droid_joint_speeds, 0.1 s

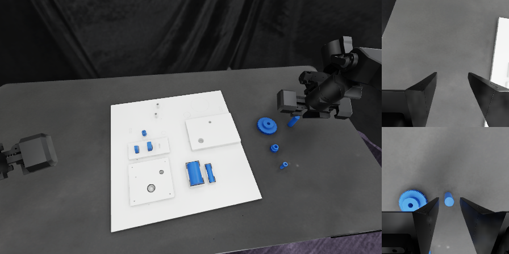R joints -16 125 105 -57 0 0, 453 -383 60, 21 -6 -98, -28 -96 0, 33. L joints 12 93 75 -47 0 0, 378 331 136, 42 9 -90, 21 -98 0, 50. Camera 171 22 537, 51 -12 -85, -18 -98 4

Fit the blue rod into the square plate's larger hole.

[-0.01, 0.01, -0.07, 0.08, 0.00, -0.01, 0.61, 0.00, 0.00, 0.00, 0.00, 0.00, 0.00, 0.41]
